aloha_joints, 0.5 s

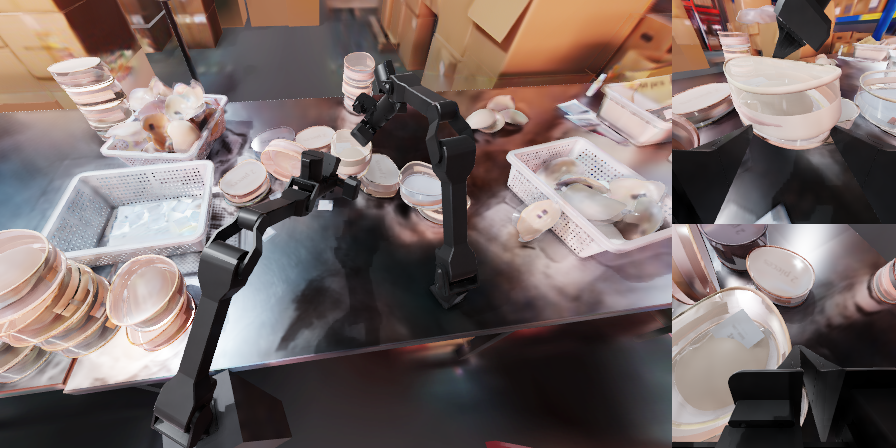R joints -9 125 116 -49 -15 -38, 547 -354 142, 54 18 -82, 50 -85 14, 0. L joints -48 142 109 15 10 3, 438 -224 100, 49 -81 -32, -85 -52 1, 86. Camera -135 72 667, 55 -26 -79, -43 -90 0
[-0.840, 2.487, 1.897, 0.255, 0.177, 0.050, 1.00, -0.164, 2.190, 2.026, -0.858, -0.270, -0.658, 0.00]

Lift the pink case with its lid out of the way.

[-0.980, 2.678, 2.190, 0.260, 0.042, -0.003, 1.00, -0.339, 2.140, 1.943, -0.899, -0.362, -0.837, 0.00]
